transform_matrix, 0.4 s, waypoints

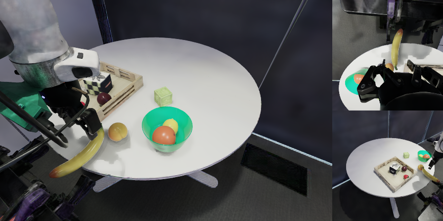R 359 -100 118, -2 1 -100, -5 100 1, 78. Camera 243 -423 463, 61 37 -71, 53 -85 1
matrix: -0.999 -0.049 -0.016 0.359 -0.049 0.999 0.013 -0.100 0.015 0.014 -1.000 0.118; gripper: 0.078

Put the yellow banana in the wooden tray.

matrix: -0.999 -0.032 0.002 0.356 -0.032 0.999 0.002 -0.091 -0.002 0.001 -1.000 0.095
